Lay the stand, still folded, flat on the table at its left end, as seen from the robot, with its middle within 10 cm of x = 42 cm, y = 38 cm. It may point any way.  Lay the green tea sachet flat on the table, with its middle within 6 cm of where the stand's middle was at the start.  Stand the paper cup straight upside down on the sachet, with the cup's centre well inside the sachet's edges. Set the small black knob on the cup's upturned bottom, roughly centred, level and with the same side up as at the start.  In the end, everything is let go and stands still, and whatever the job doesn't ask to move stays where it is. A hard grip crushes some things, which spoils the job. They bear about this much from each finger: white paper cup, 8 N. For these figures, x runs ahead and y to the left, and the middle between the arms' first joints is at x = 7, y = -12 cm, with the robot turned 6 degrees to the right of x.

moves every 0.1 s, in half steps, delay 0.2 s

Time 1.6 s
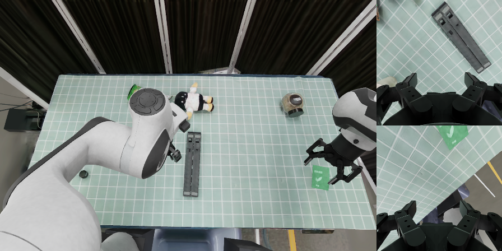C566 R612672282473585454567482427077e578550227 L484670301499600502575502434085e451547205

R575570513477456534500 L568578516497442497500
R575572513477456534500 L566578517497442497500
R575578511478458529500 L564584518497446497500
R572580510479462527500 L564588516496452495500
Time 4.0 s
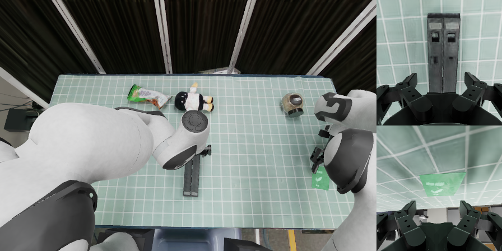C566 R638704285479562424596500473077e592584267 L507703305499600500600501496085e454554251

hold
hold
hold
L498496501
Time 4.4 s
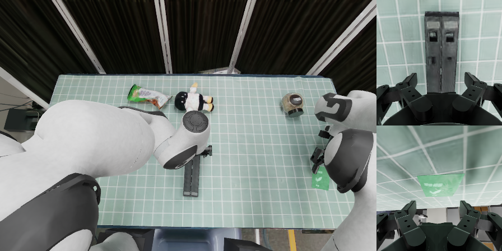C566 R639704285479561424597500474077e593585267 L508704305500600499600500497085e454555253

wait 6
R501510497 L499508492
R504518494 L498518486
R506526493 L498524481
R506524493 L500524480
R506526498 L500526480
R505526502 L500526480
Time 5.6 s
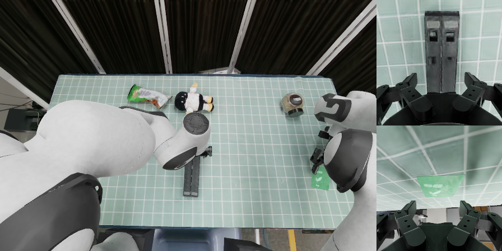C566 R639705284479561423596501474077e593586268 L508705305499600501600501496085e455555253

R506528504 L501526482
R505528507 L500526480
R505528507 L501526482499502498500
R507526506 L501524482
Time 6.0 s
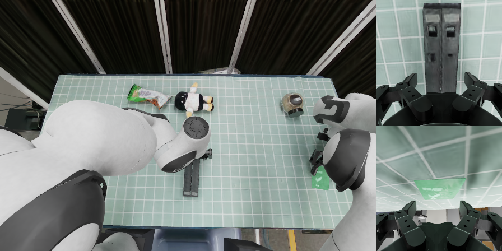C566 R639707284479560423597501474077e593587268 L508707303499600501600501496085e455556255

R507522506 L501520487
R507518506 L502516488
R505516507 L501512491
R506514508 L501510493
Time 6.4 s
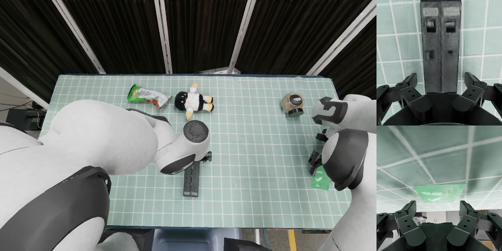C566 R639709283479560423597501474077e594588269 L508709302499600501600501495085e456557256

R503512507 L499508494
R502508504 L499508494
R499506503 L499508494
L500506496
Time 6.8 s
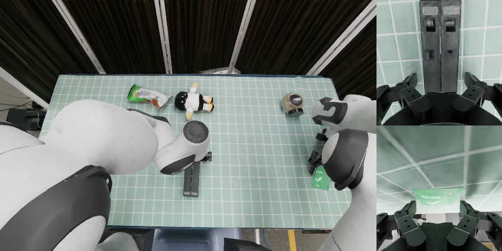C566 R640710284479561424597500474077e594589269 L508710301500600501600500495085e456557256

L501504497
hold
hold
hold
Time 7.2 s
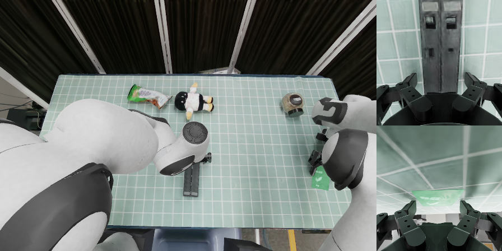C566 R640711284479561424597500474077e594589269 L508711300500600500600500495085e456557257

hold
R498502501500502500487 L501498502500500500460
R498502501500502500487 L501498502500500500460
R496502500500502500490 L501498502500500500460
R494506496 L501498502500500500460
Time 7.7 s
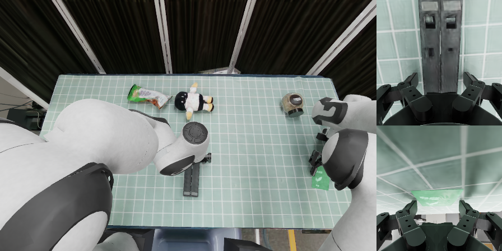C566 R640710285480561424597500474069e594589269 L508711300500600500600500495077e456558257

R494506496 L501498502500500500460
R494506496 L500498500500500500460
R494492496 L496468502500500500460
R492476497 L492440501500500500460
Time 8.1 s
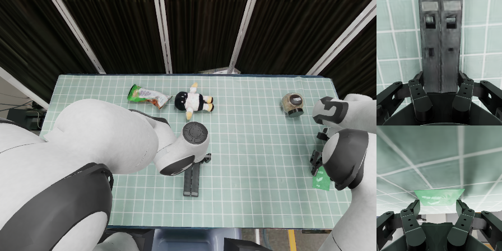C566 R640710285480562424597500474064e594589269 L508711300500600500600500495057e456557256

R491470495 L490428502
R488458497 L474410500
R485448496 L461406495
R481438497 L452410490501502506490
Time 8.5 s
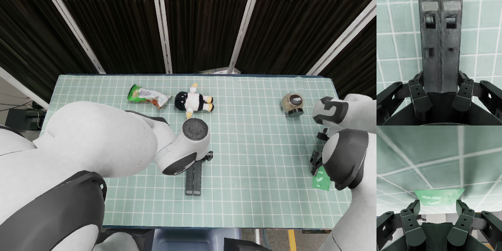C566 R640710285480562424597500474064e594589269 L510706302502600500600498496057e455555253

R484440494 L456432489501502506490
R484440494 L458442488501502506490
R483442492 L464452487
R483446490 L468456486
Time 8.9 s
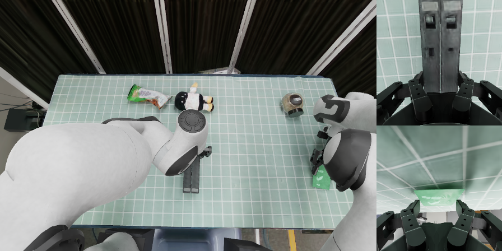C566 R639708286479562424597501474064e594587268 L507695302502600500600498497057e454550241

R483448490 L471460488
R485450491 L473464488
R485452491 L476468489
R487454490 L477470488
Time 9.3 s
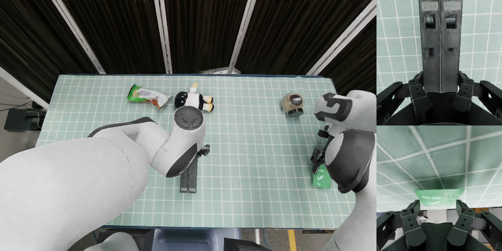C566 R638705286479562425596501474064e593585267 L505690302501600500600499497057e454548234

R487454490 L477472488
R487454490 L479472487
R489456490 L481478486
R491458489 L484482487
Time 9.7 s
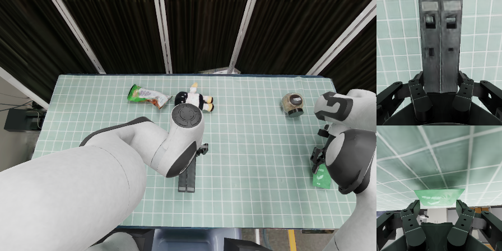C566 R637704286479562425596501474064e593584267 L503687302501600501600499497057e454547229

R491460489 L486488487
R493460488 L487490486
R494466492 L488492488
R499474492 L488492488
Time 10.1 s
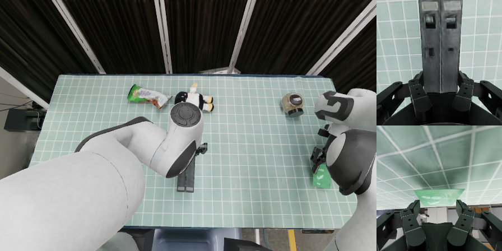C566 R637702286478562424596501473064e592583266 L503685302501600501600499497057e454547227

R503486492 L489492490
R506496493 L492494492
R507504495 L495496498
R506506499
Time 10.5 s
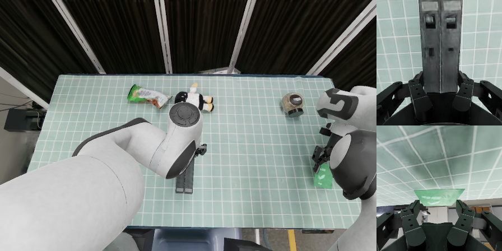C566 R635698285478562425596501473064e591580264 L502685301500600500600500496057e454547225

R505506502
R504506505
R504506505
R504506505 L503502501
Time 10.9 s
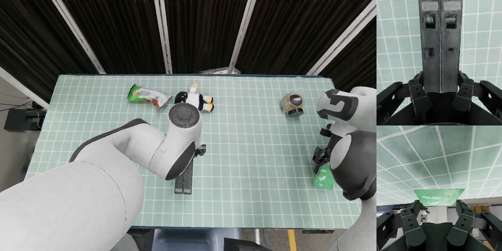C566 R636697284479561424596500473064e591580264 L501684301500600500600500496057e455547224

R504506505 L504502500
R504506505 L504502500
R504506505 L504502500
R504504505 L503502501
R504504505
R503502503
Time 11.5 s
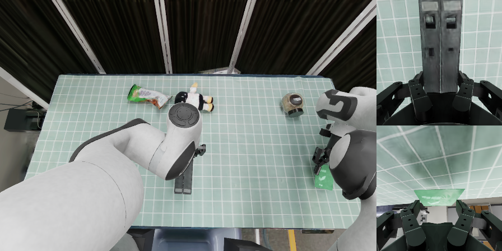C566 R636698284479561424596500473064e591580264 L501684301500600500600500496057e455547224

hold
hold
hold
hold
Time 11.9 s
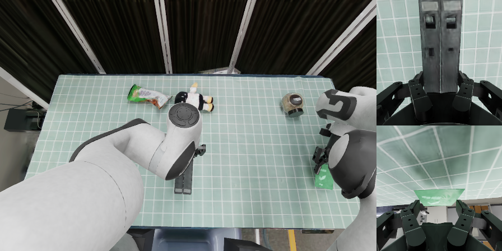C566 R636698285479561424596500474064e591581265 L501684300500600500600500496057e454546224

R471492504500506500500 L476488504500502500490
R444486507500510500500 L450474504500504500490
R419478509500516500500 L421460504500506500490
R422478505499516503500 L427462503503506501490
R409474500500518504500 L417460499505506502490
R403474498502520504500 L411462495506508504490
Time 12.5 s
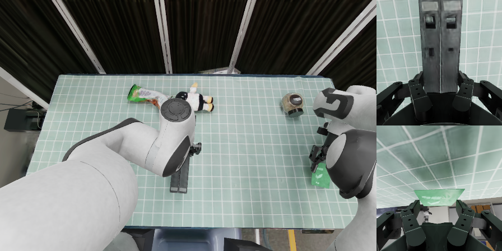C566 R632698286478561424596498471064e590580265 L496683302501600498600498494057e454546222

R392474496502522504500 L399464493506510504490
R411476495502518504500 L419470494503506503490
R406476495502516504500 L415476495503508503490
R403480496502518504500 L411482497503510503490
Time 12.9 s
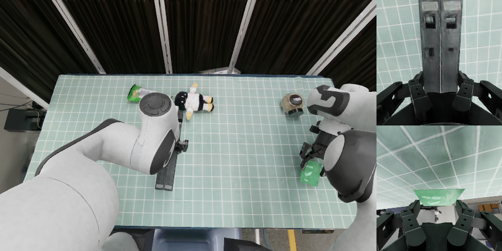C566 R622698288473561426594498465064e587578264 L485678303501600498599499490057e452546215

R393482498502520504500 L400486500503514503490
R411484497502518504500 L419490498503510503490
R410484498503518501500 L415490500503510503490
R406486499503518501500 L411492501503512503490
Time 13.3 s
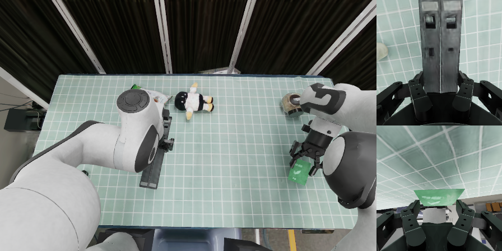C566 R610697289468561427591499459064e585575263 L474677304502600499599498486057e451546211

R395486499503520501500 L399492502504514505490
R414486498503516503500 L418492501502512506490
R412486499504516500500 L415494500502512506490
R408486498504518500500 L412494499502514506490
